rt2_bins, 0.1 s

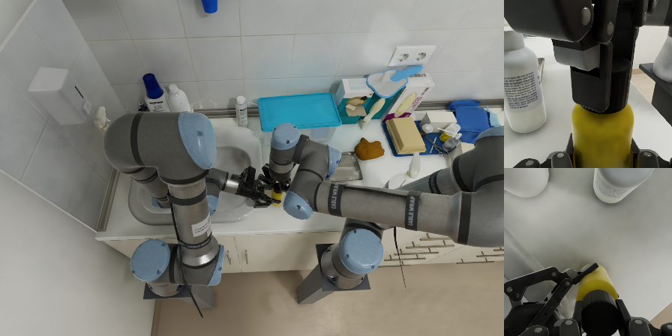R 260 -91 122, 0 -1 -100, -69 -73 0, 33. L 260 -98 50, -16 -93 -34, -99 17 0, 45. Camera -195 12 1015, 52 -1 -85, -4 -100 -1

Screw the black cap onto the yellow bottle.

0 128 128 128 128 128 128 255 128 128 128 128 128 128 238
